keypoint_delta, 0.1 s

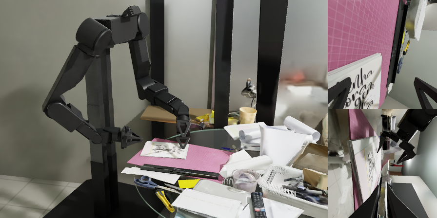R -115 762 1649, 99 7 -15, 6 -100 -3, 12. L 93 750 1603, -3 53 -85, -3 -85 -53, 99. Base. Camera 813, 0 34 94, 100 0 0

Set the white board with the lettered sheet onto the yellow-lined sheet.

R500490500501495499500504500 L500500500500496498500504503 B500500500
